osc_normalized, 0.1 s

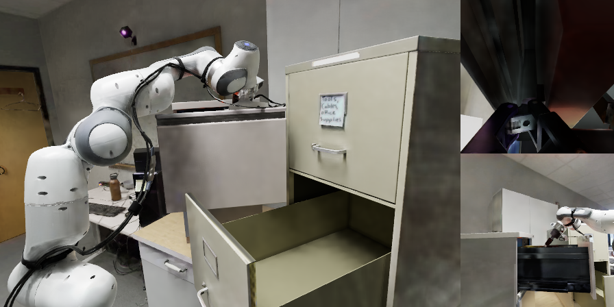R 681 -52 569, 50 41 -76, -63 78 1, 51. Camera -173 -577 675, 81 55 -21, 55 -83 -6

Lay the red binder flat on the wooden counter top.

[-0.002, -0.001, -0.001, 0.005, 0.003, -0.002, 0.75]
